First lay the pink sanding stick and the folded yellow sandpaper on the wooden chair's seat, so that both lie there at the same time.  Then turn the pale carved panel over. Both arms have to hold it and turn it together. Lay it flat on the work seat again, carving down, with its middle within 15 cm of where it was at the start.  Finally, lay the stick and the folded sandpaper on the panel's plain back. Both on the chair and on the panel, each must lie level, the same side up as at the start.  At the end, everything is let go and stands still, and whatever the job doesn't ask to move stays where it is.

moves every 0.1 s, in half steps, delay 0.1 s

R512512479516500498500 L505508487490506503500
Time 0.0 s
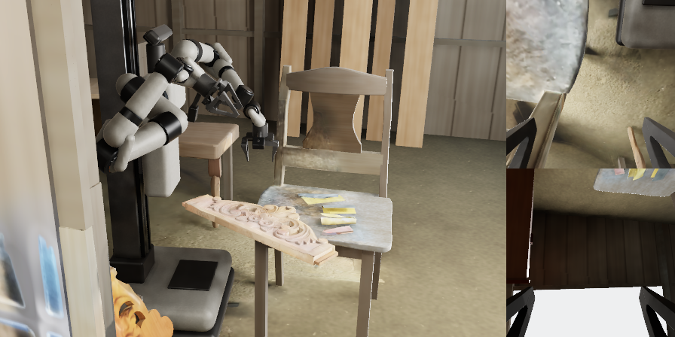C520 R486602646579561493510499600089e399625615 L503677755501600503400501508089e455588812

R523520457532502496500 L513514474480512504500
R530530444540504496500 L517516474476512503500
R530528446540504494500e488542519 L513516476476512503500
R533532454539504492500e492542521 L509512473476512503500e498494500
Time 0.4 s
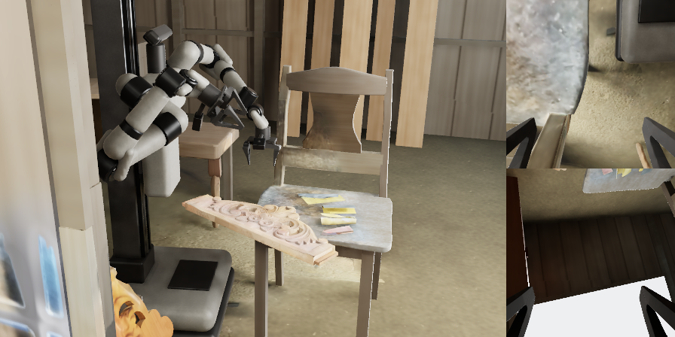C520 R491608638580560508510474596089e398633618 L505680749497599487402499518089e455589813

R535540458539504492500 L509510475476510501500e500494498
R543544467537504492500 L511502473476510499500
R547532473535506490500 L509498469474510499500
R555530484531506490500 L505502473474508501500
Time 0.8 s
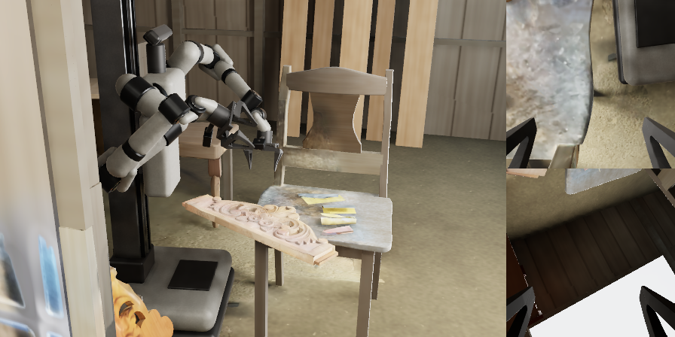C520 R499618632582553522510450586089e399642623 L505682742494595470403502525089e454590813

R557530490529506491500 L503502477474506501500
R558528499524504495500 L501498476472506499500
R559526505518504498500 L501496476472506499500
R562524511510502501500 L500498482478504500500
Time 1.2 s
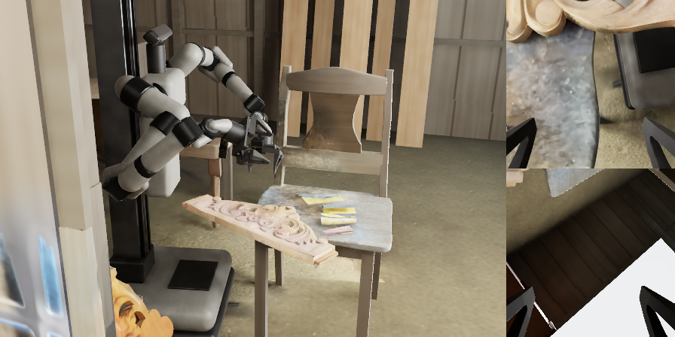C520 R511626632584547528511435575089e404648626 L504682737490587452405505529089e453592814

R564524515506500503500 L502496484480502498500
R562522515504500504500 L502494484482502498500
R560522515503500506500 L501496488482502498500
R561524519501498508500 L501494488482502498500
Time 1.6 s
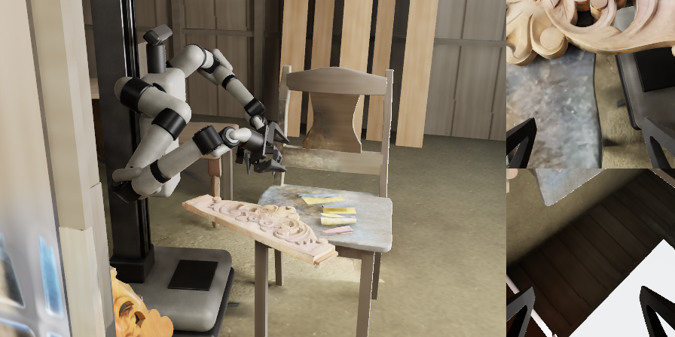C520 R522633637581549532513432572089e411648624 L503682734489580441405509530089e453594815

R561524521497498508500 L501496488482502500500
R559524522495498507500 L501494490482500498500
R557524526493498509500 L501494488482500498500
R557526526493498509500 L499494488482502500500
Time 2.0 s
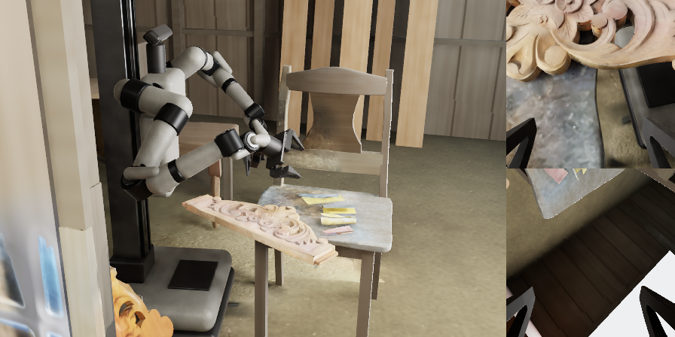C520 R533641644576555534516434573089e419644621 L501682731488572432405512530089e453596815

R553526526489496509500 L503494492480500498500
R551530526487496512500 L501494490480500498500
R549528527487498512500 L499494488480500498500
R547530525483498512500 L503494490480500498500
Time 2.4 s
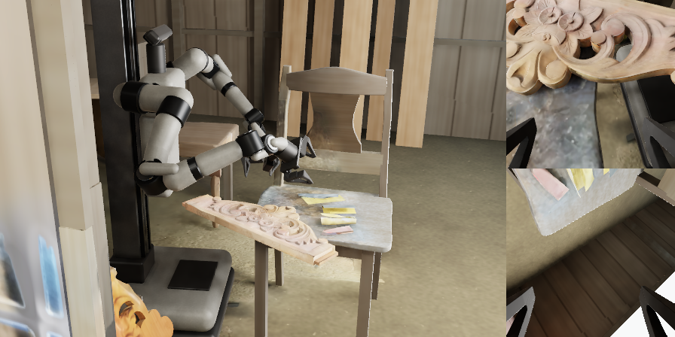C520 R542649652569564534518440578089e429640619 L500682730487562423405516528089e452599815

R544534529483496512500 L503492490480500498500
R540534532485494512500 L501494492482498498500
R536534532483494510500 L503492494477498497500
R532538535481494510500 L506490495472498497500
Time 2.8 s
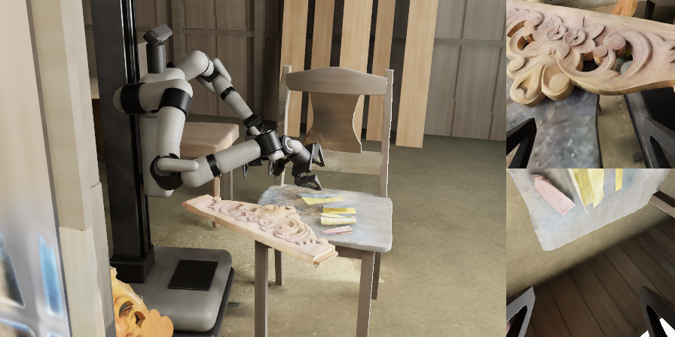C520 R549658659561573530519450584089e440637622 L499681729488551415405520525089e452604815

R527540539479492512500 L508492497472498497500
R524542538479492512500 L508492497471498495500
R520542538477490513500 L514488500471496493500
R516544538477488513500 L519486504471496491500
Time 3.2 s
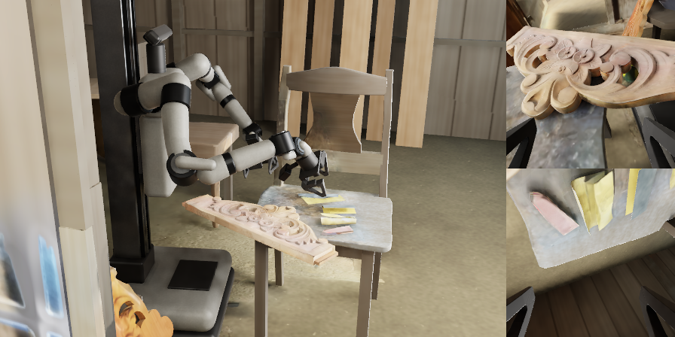C520 R553669668552582524517463591089e449636627 L500680730490534406406527519089e452610815

R510546539475486511500 L514490502483498494500
R508546537473486511500 L508494497494500497500
R504526522483492506500 L506492495
R504520518485494506500 L506490495
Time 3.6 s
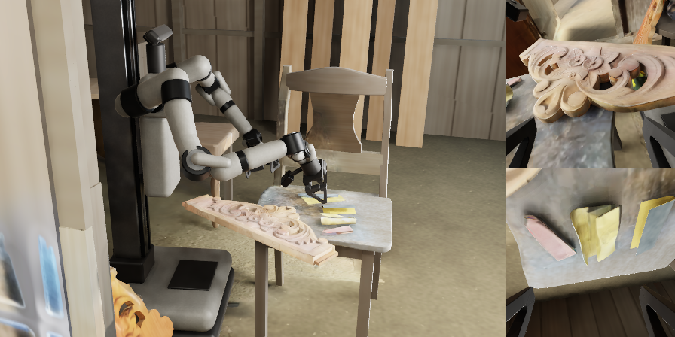C520 R553679677542589517510477597089e457636634 L502680730492527404406530516089e453614814

R501528512481492506500 L506490497
R498530522481490506500 L506490497
R499516512488494503500 L504494498
R502512502488496503500 L502496498
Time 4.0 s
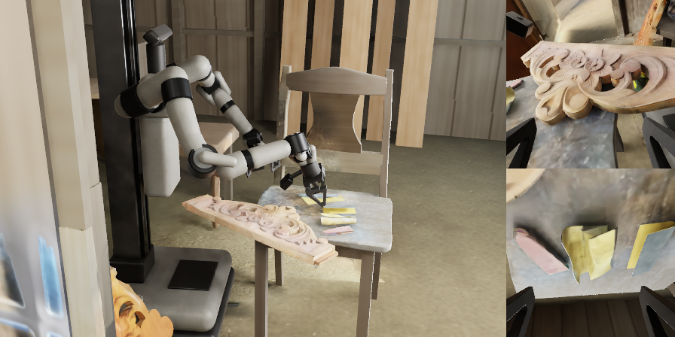C520 R553683681538592511505485599089e460636638 L502680730493527404406530516089e453614814

R502512502486494504500
R499516506486494504500
R500510504488496501500
R502508498488498501500
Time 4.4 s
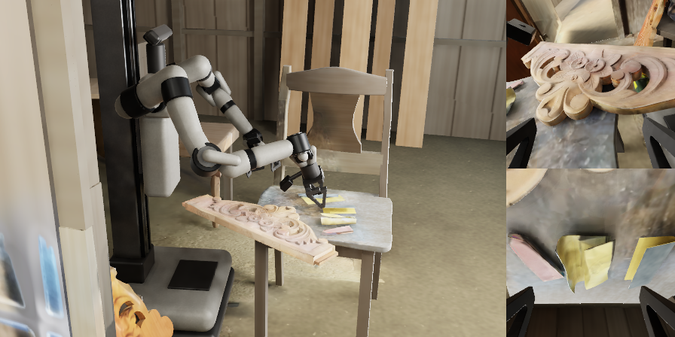C520 R552686683536593507502492600089e462635640 L502679730493526404406531516089e453614814

R500508498490498501500
R500508500492496501500
R500508498490496501500
R500508498490498501500
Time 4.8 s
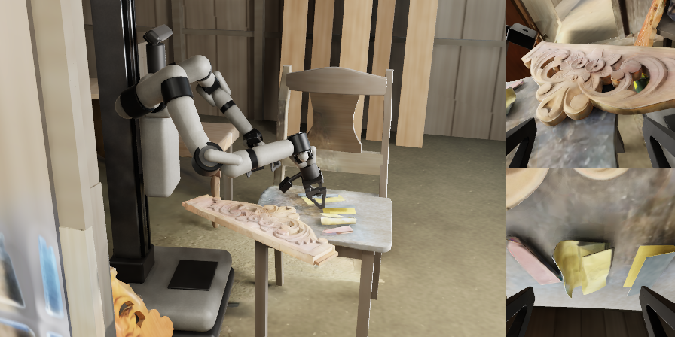C520 R551688684534594504500495600089e463635641 L502679730493526404406531516089e453614814

R504502498494498501500
R505500493
R505498491
R503496494
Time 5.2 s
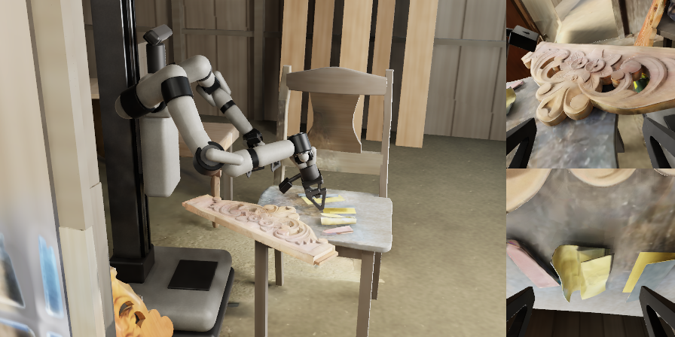C520 R551689685534594503499497600089e464635642 L502679730493526404406531516089e453614814

R503496494
R503498494
R502500496
R500502496
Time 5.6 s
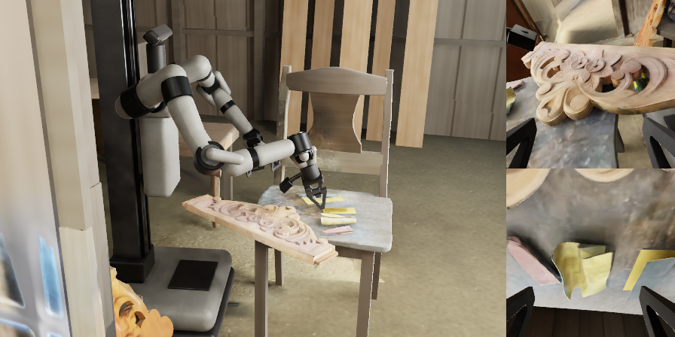C520 R552689684534594502499498600089e464635642 L502679730493526404406531516089e452614814

hold
hold
Le479518510
Le460538517
L486512502503500506500e448550518
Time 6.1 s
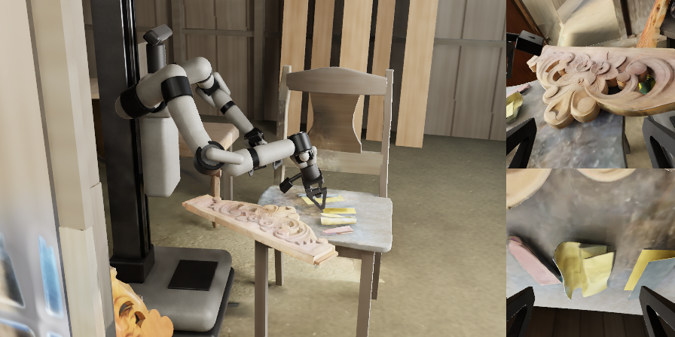C520 R552689684534594502499498600089e464635642 L506676729494525403408535515089e450618815

L476524505503500510500e443556512
L478516498501502508500e440560507
L473506489501504506500e438562501
L473508491501504506500e433566495
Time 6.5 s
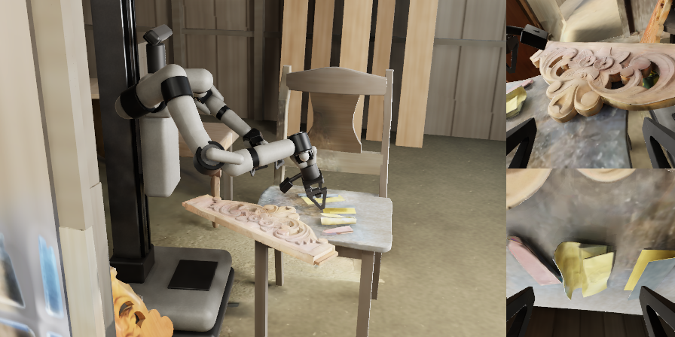C520 R552689684534594502499498600089e464635642 L506678731495526404407534514089e442626816

L471510495501504506500e428574488
L486504502e425580478
L494498505e420588469
L492500503e419592459
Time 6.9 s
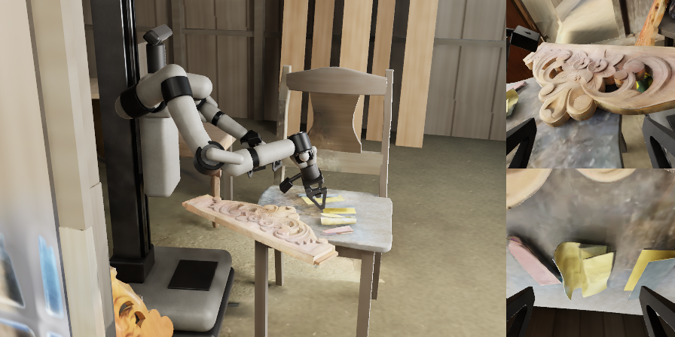C520 R552689684534594502499498600089e464635642 L504678729492527404407533516089e435636814

L486508504e431578456
L491506509e441564456
L498500516e446560452
L497502512e449564443
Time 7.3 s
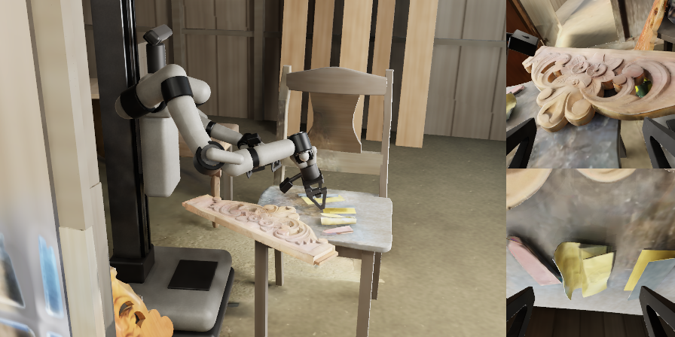C520 R552689684534594502499498600089e464635642 L503678729492525404407532516089e425648807

L495506507e452564435
L499504508e458562428
L501500510e465560423
L501500506
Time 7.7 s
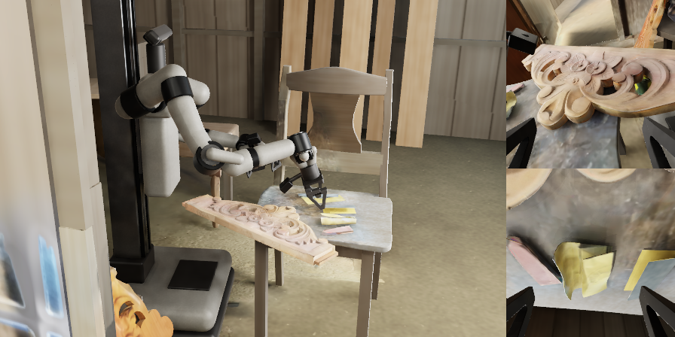C520 R552689684534594502499498600089e464635642 L503679729492526404407532516089e420656799

L498502504
L499502506
L500502504
hold
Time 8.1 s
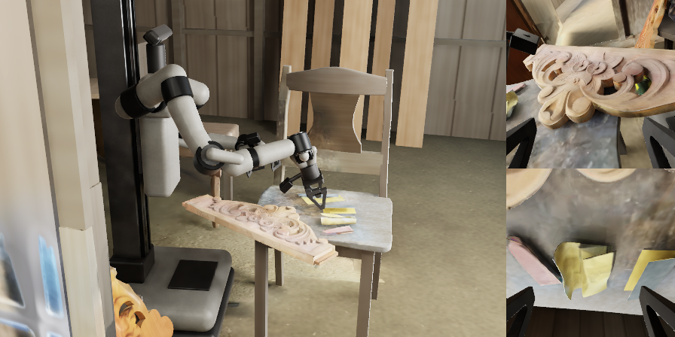C520 R552689684534594502499498600089e464635642 L503679729493526404406532516089e418659795

hold
hold
hold
hold
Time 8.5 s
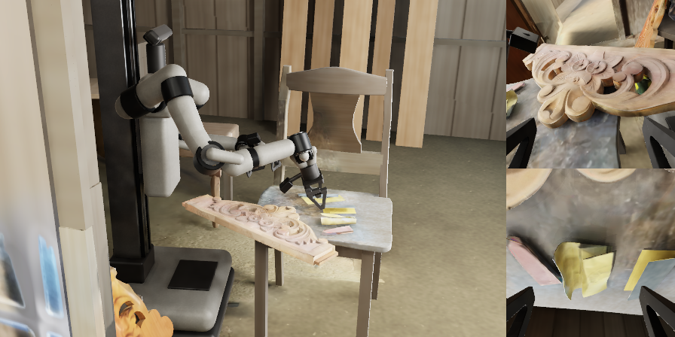C520 R552689684534594502499498600089e464635642 L503679729493526404406531515089e418660793

hold
R510508499
R518516500
R523518503
R525512507
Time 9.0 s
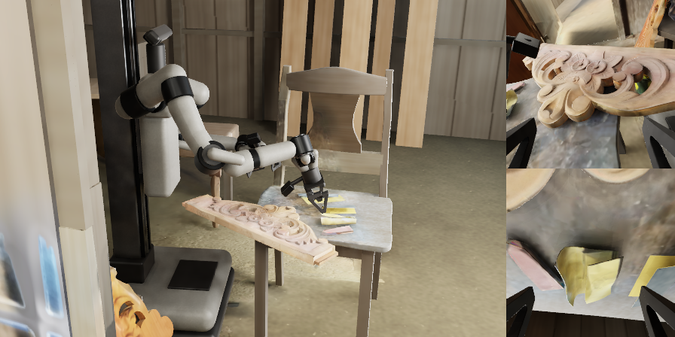C520 R554693683534594501499500600089e466635645 L503679730493526404406531515089e418660793

R529518505
R532528502
R528532503500500500500
R525530505
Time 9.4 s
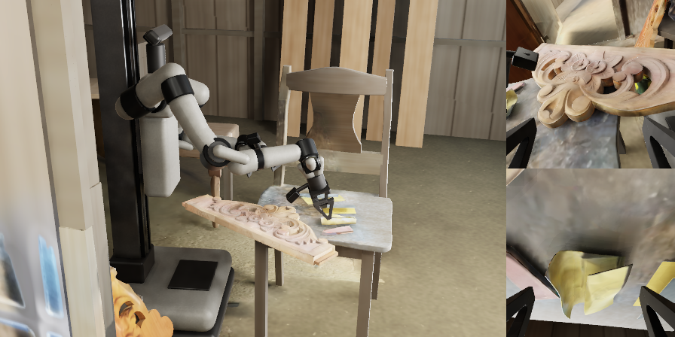C520 R558700682533595500498500600089e469634650 L503679730493526404406531516089e418660793

R519528508
R511532509
R507524505
R505512506
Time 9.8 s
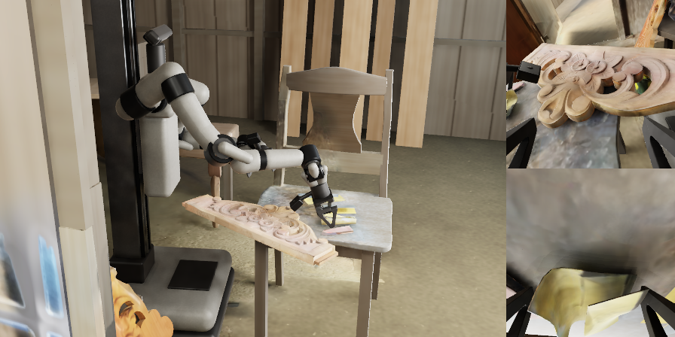C520 R560706683533594500498500600089e472633654 L503679729493526404406531516089e418660793

R505502506502502498494
R502502504502500500494e502492498
R504500502502500498488e504490498
R502502500502502500488
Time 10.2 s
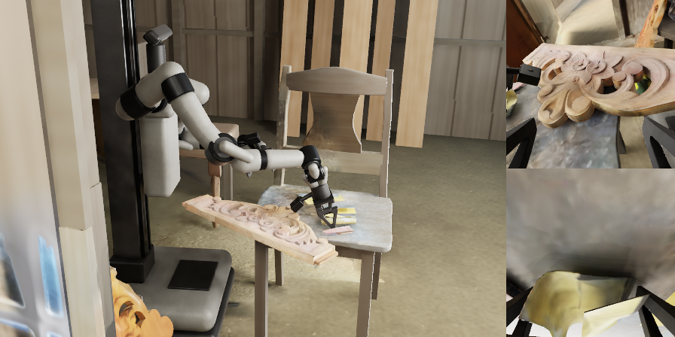C520 R561706684534594500497501600079e472632654 L503679729493526404406531516089e418660793

R500498502504502500488
R500500500502502500488
R500500500500502500488
R500500500500502500488
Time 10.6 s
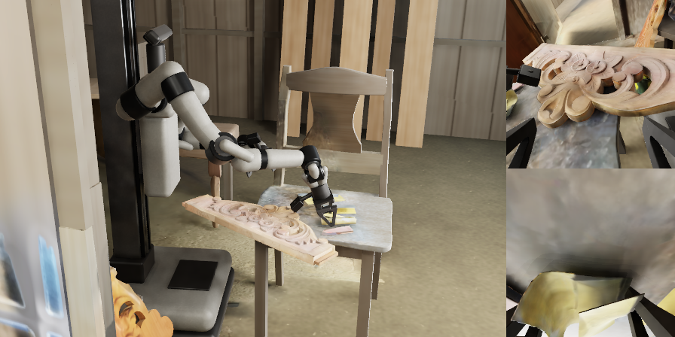C520 R561706684534594501498500600064e472632654 L503679729493526404406531516089e418660793

R502500500500500500494
R502500500500500500494
R502486500502500500494
R502476500500500500504
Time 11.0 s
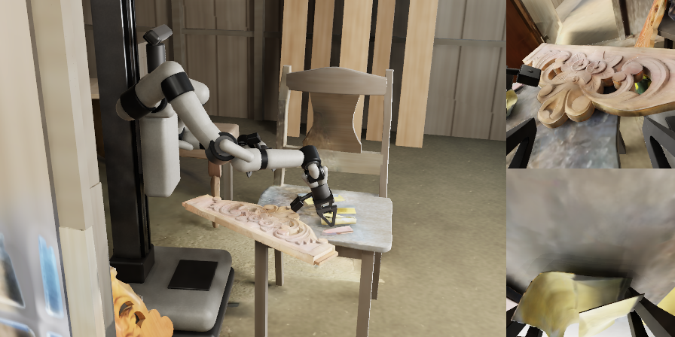C520 R561706684533594502498499600064e472631654 L503679729493526404406531516089e418660793

R504456498
R504442500
R488420503493488495500
R466410506485474494500
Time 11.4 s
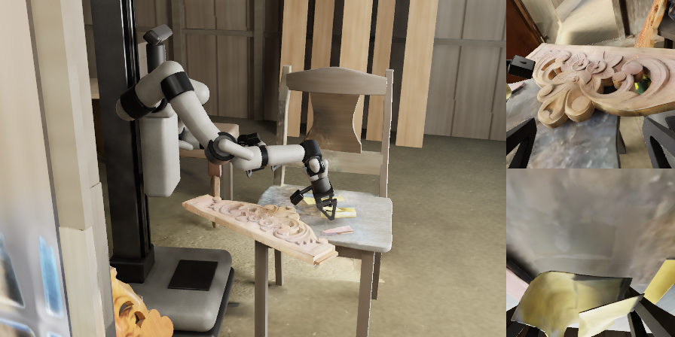C520 R560695685534594501496500600064e471630651 L503679729493526404406531516089e418660793

R469442512477470491500
R479482512471472491500
R486496518471472489500
R487494524471470489500
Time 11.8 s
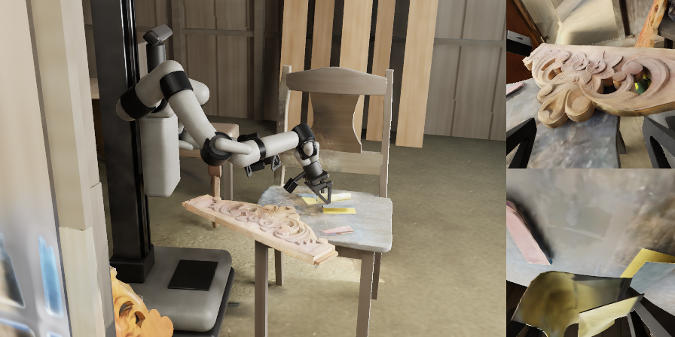C520 R555689688540591493477518596064e469629646 L503679730493526404406531516089e418660793

R485486528475468489500
R483488526477468491500
R475490525477466493500e505468491
R470492521477466495500e507460487
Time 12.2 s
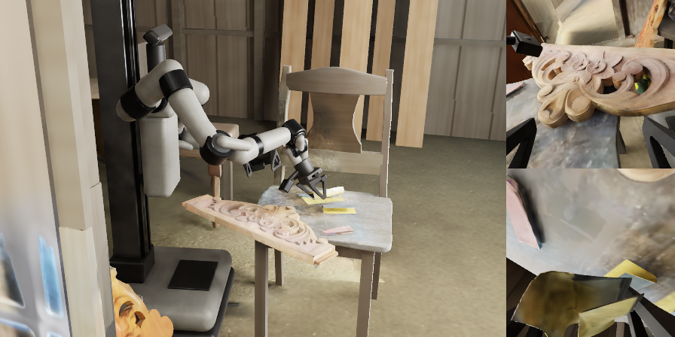C520 R550688694548587487458535584064e470627646 L503679730493526404406531516089e418660793

R468484518479466496500
R466482516481466496500
R451484516484464502500
R439488513485464506500e502434480
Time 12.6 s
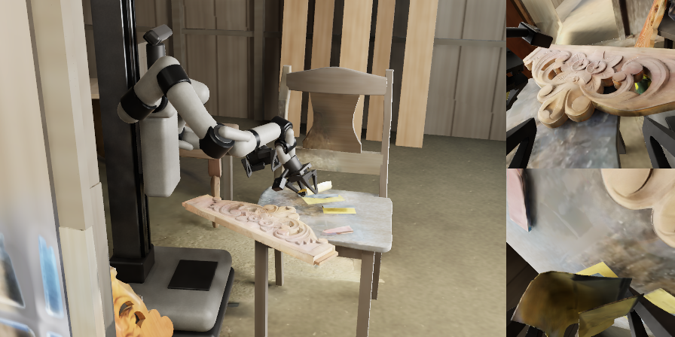C520 R541687698552585490440545566064e470619643 L503679730493526404406531516089e418660793

R438482503487466508500e502422478
R442472503489470507500
R444470500493474509500
R434476499491474511500e492438485
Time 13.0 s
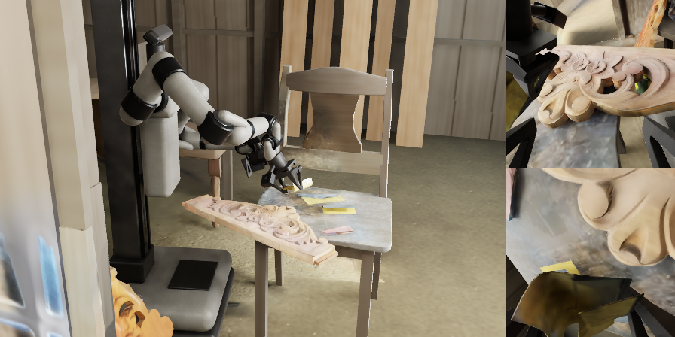C520 R528683700549587495425545548064e469608638 L503679730493526404406531516089e418660793

R431480492491478513500e490432485
R437472497495480513500
R437470499497482512500
R431476496493482513500
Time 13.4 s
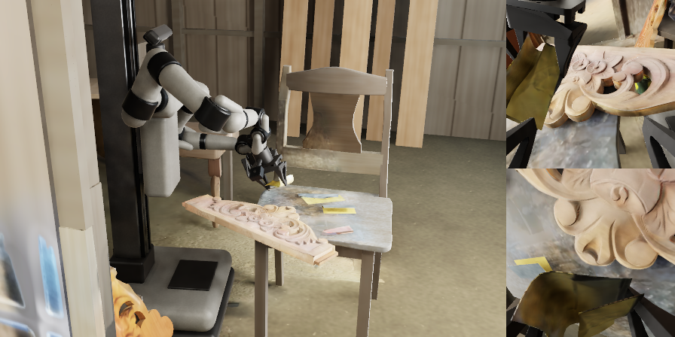C520 R514680700541591499415539535064e467598636 L503679730493526404406531516089e418660793

R459488493493488509500e494456501
R465486496495490507500e496452504
R464480498495490507500
R462482500495490507500
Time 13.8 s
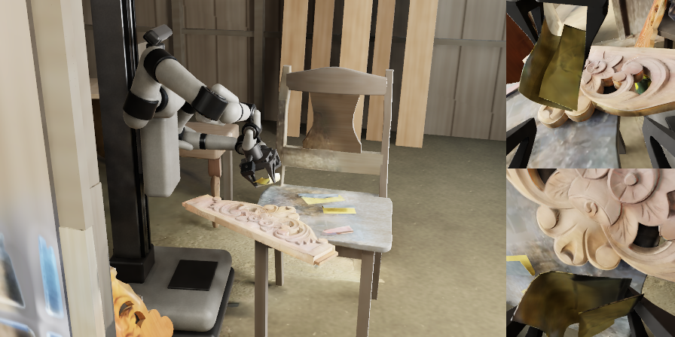C520 R505677699536593498410536526064e466592635 L503679730493526404406531516089e418660793

R472492499497492506500
R480498502497494506500e503476512
R485498510494494505500e510476521
R488494519496494502500
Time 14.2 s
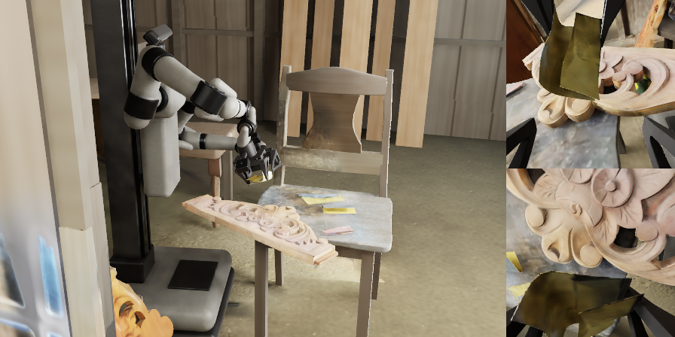C520 R499676700532595498407531521064e466589636 L503679730493526404406531516089e418660793

R494496517496494500500
R497498510496496500500
R497498506496496500500
R499498506496496500500e506482517
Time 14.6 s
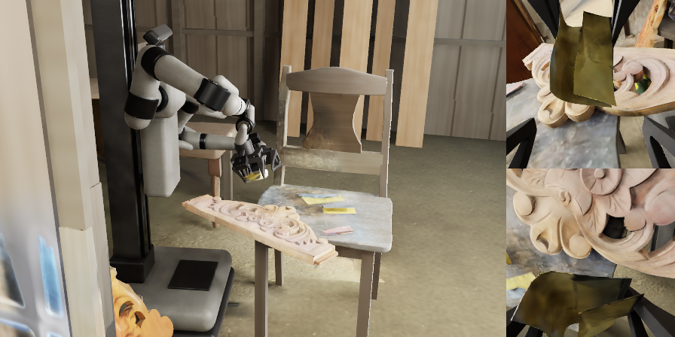C520 R498676704530595499406530518064e468587639 L503679730493526404406531516089e418660793

R497496506496496500500e506478519
R497496508
R499498506
hold
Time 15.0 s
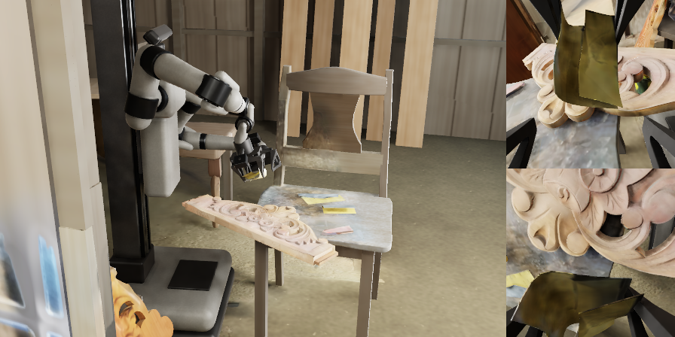C520 R497676705530595498406530516064e468585641 L503679730493526404406531516089e418660793

hold
hold
L498508482500502502500
L496514466500502504500
L496510468e514488517
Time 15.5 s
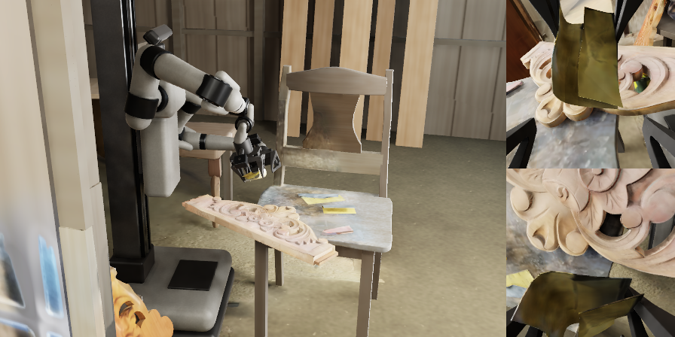C520 R497676705530595497406530516064e469585641 L501681727491527404406529517089e418660793

L501500476e515484524
L498500478502502500500
L493498475
L496500478
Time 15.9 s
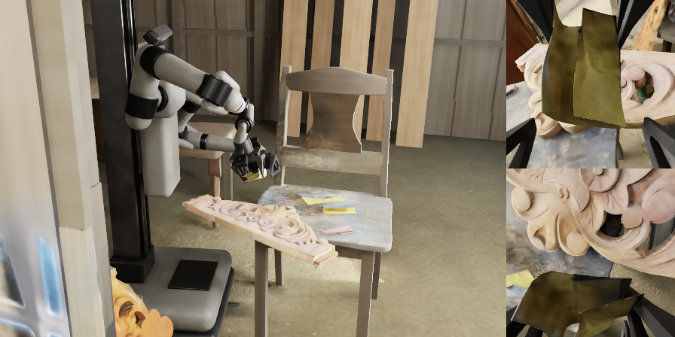C520 R497676705530595497406530516064e469585641 L501681722491526404406529517089e419659795

L498500484
L498498486e509492509
L499496488e509492511
L497496488
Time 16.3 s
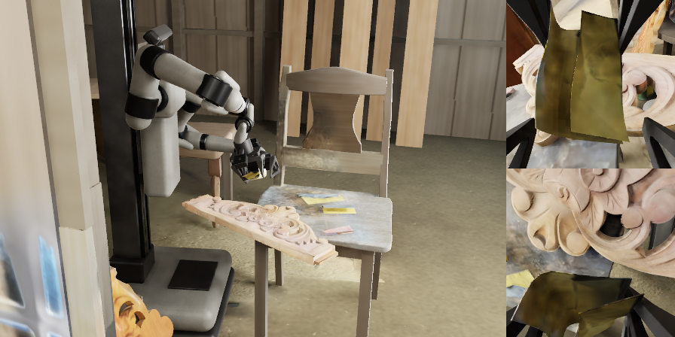C520 R497676705530595497406530516064e469585641 L501681720491527404406529517089e420659795

L499496488
L496496486
L499496490500502500494
L499496494500502500494
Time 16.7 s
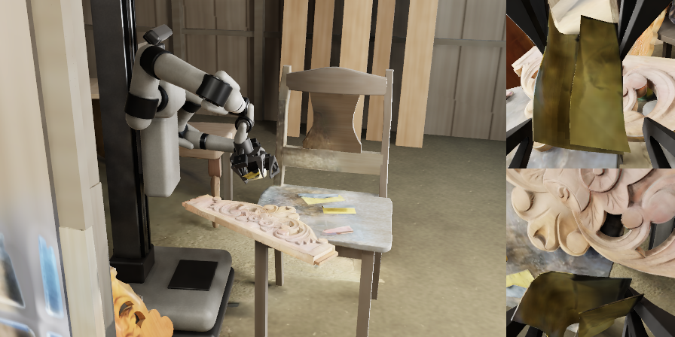C520 R497676705530595497406530516064e469585641 L500681718490526404406529517087e420659796

L500500498500500502488
L500500498500500502488
L500500498500500500488
L498500498500500500488
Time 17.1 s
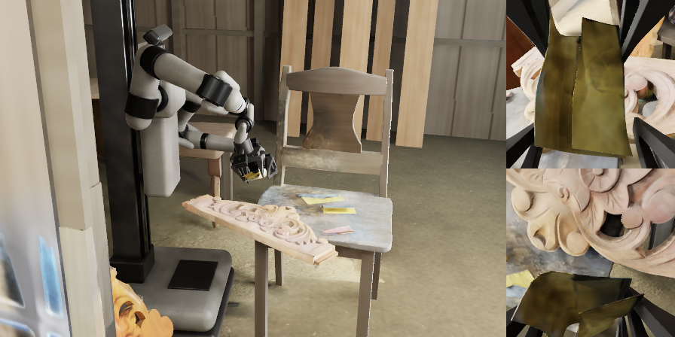C520 R497676705530595497406530516064e469585641 L500681718490527404406528517069e420659796

L498500498500502500488
L498500498498502500488
L500500498498500500488
L500500498500500500494
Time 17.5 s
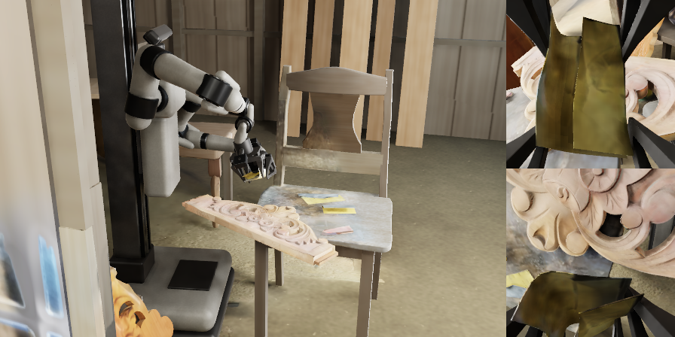C520 R497676705530595497406530516064e469585641 L501681718490527404406528517063e420658796

L498500498500500500494
L498500498500500500494
L498500498500500500504
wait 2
R500500500500498500526
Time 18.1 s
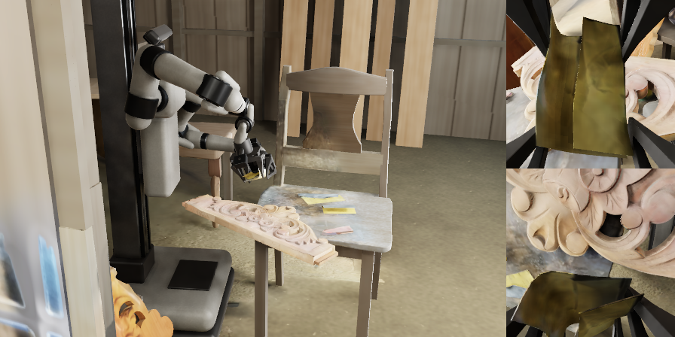C520 R497676705530595497406530516064e469585641 L501681718490527404406528517064e420658796

R500500500500498500526
R500500500500500500517
R496500500 L504502504
L504502504
